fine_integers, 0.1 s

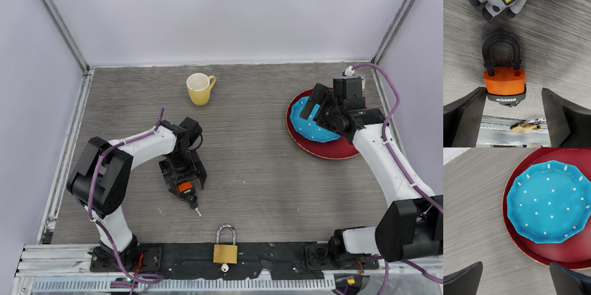R 359 -255 180, 70 3 -71, -28 -91 -31, 87. L 210 132 22, -8 -4 -100, 39 -92 1, 70. Camera -173 7 954, 49 2 -87, -1 -100 -3
35914,-25474,17985,-26817,5768,-10913,8680,20971,13213,2239,30524,6181,-1395,6983

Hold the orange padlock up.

35920,-25474,17994,-26814,5768,-10917,8680,20501,13883,1543,30570,6092,-1566,7026
